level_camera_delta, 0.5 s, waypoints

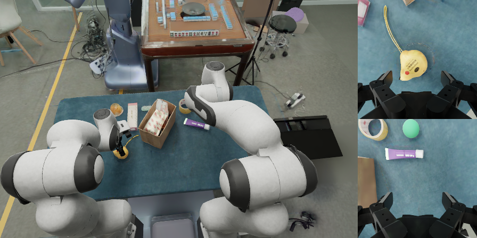R 146 873 611, 1 100 1, 93 -1 -36, 85. L -316 1049 502, 0 100 -1, 53 -1 -85, 85. Camera 1147, 1 83 55, 100 -1 0

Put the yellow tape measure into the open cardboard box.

R526489470498501502500 L498515508500496501500
